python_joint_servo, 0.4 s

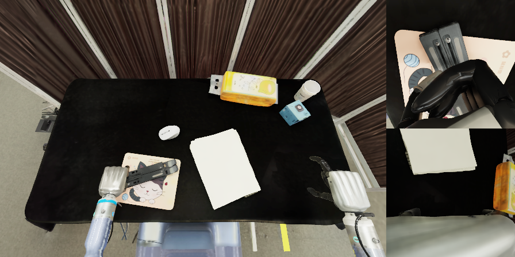R joints 5 -66 2 -91 -85 83 -8, 332 -413 182, 42 44 -80, 87 5 48, 98, tips -23 70 138, -32 153 140, -31 78 86, -48 80 77, -59 82 57. L joints -22 -97 -8 -107 45 83 73, 312 265 37, 4 -16 -99, 100 0 4, 24, tips 6 98 112, 28 122 140, 27 84 83, 38 88 64, 54 84 55. Camera 266 -18 749, 37 1 -93, 2 -100 0
right.servo_j([0.091, -1.151, 0.039, -1.587, -1.491, 1.455, -0.132])
right.gripper.move(0.098)
right.move_thumb(-0.023, 0.070, 0.138)
right.move_index(-0.032, 0.153, 0.140)
right.move_middle(-0.031, 0.078, 0.086)
right.move_ring(-0.048, 0.080, 0.077)
right.move_little(-0.059, 0.082, 0.057)
left.servo_j([-0.378, -1.694, -0.148, -1.875, 0.791, 1.453, 1.269])
left.gripper.move(0.024)
left.move_thumb(0.006, 0.098, 0.112)
left.move_index(0.028, 0.122, 0.140)
left.move_middle(0.027, 0.084, 0.083)
left.move_ring(0.038, 0.088, 0.064)
left.move_little(0.054, 0.084, 0.055)

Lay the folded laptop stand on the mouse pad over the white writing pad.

left.servo_j([-0.551, -2.092, -0.440, -1.761, 0.578, 1.757, 1.515])
left.gripper.move(0.071)
left.move_thumb(0.009, 0.088, 0.125)
left.move_index(0.027, 0.141, 0.142)
